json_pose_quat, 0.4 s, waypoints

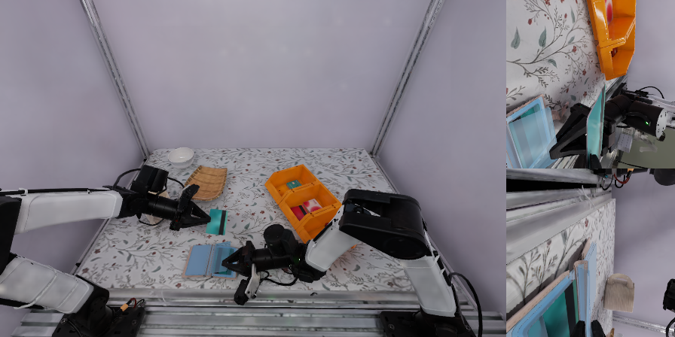R 144 98 45, 3 95 -31, 5 31 95, 3. L 230 160 139, 4 -89 -46, -4 -46 89, 2. Camera -169 8 666, 77 2 -64, 2 -100 -1
{"right": {"position": [0.144, 0.098, 0.045], "rotation": [0.002, -0.029, -0.810, -0.586], "gripper": 0.003}, "left": {"position": [0.230, 0.160, 0.139], "rotation": [0.520, 0.854, -0.006, 0.026], "gripper": 0.002}}

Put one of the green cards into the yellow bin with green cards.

{"right": {"position": [0.146, 0.103, 0.053], "rotation": [-0.011, -0.018, -0.840, -0.542], "gripper": 0.000}, "left": {"position": [0.285, 0.113, 0.141], "rotation": [0.466, 0.879, 0.029, 0.097], "gripper": 0.000}}
